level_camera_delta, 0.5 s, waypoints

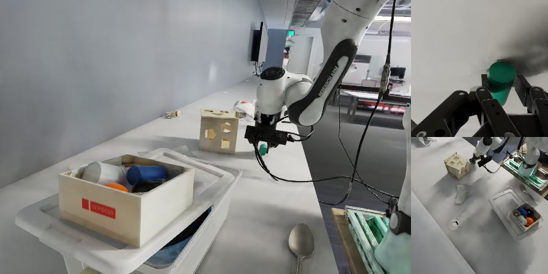R 246 322 951, 13 86 49, -96 -1 27, 38. Camera 341, 2 29 96, 100 -7 0

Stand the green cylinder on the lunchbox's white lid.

R500484498499500499462
